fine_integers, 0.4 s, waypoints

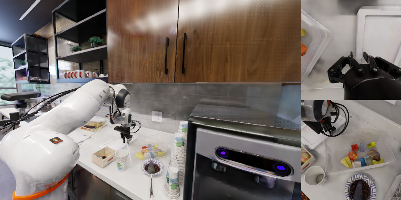R 631 297 33, -1 1 -100, -2 100 1, 43. Camera -71 -410 558, 84 53 -10, 53 -85 2
63058,29687,3253,306,-31285,-97,4350

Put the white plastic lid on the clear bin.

64198,30173,2105,725,-31387,-32,4357
